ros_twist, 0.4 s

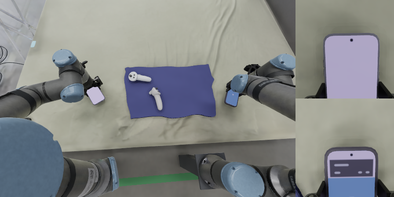R 419 -544 44, 0 1 -100, -45 -89 -1, 76. L 458 311 43, -1 0 -100, 53 -85 0, 78. Camera 137 28 756, 35 -5 -94, -5 -100 4

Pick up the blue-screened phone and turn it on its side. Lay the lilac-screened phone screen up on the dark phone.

right_twist: {linear: {x: 0.001, y: 0.006, z: 0.019}, angular: {x: 0.00, y: -0.01, z: 0.00}}
right_gripper: {position: 0.044}
left_twist: {linear: {x: -0.002, y: 0.005, z: 0.018}, angular: {x: 0.00, y: 0.00, z: 0.00}}
left_gripper: {position: 0.044}
